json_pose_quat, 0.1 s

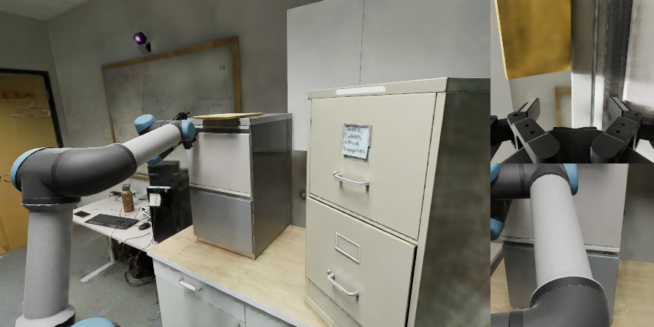R 699 303 666, 91 1 42, 42 0 -91, 85. Camera -183 -561 739, 81 54 -23, 54 -84 -4
{"arm": {"position": [0.699, 0.303, 0.666], "rotation": [0.597, -0.385, 0.379, -0.593], "gripper": 0.085}}

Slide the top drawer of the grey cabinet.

{"arm": {"position": [0.704, 0.304, 0.669], "rotation": [0.599, -0.384, 0.378, -0.593]}}
